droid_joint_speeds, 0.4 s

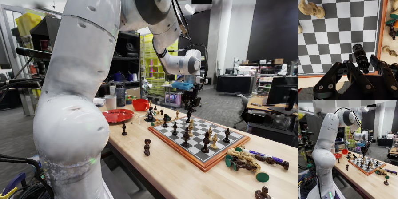R joints 0 19 8 -104 -3 125 21, 635 85 106, 0 0 -100, 21 98 0, 45. Camera -33 -309 361, 64 73 -25, 75 -66 -1

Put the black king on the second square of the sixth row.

[0.00, -0.04, 0.00, 0.06, 0.01, -0.11, -0.01, 0.00]
